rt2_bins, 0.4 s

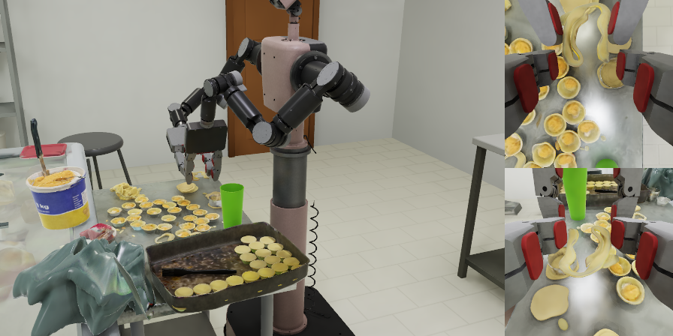R 375 -12 131, -1 92 -40, 100 0 -3, 58. L 372 17 119, 0 -41 -91, -100 3 -1, 86. Base. Camera 816 1849 845, -31 -89 -34, -94 33 0

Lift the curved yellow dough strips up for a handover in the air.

0 128 128 128 128 128 128 117 129 127 120 128 128 130 49 128 128 128
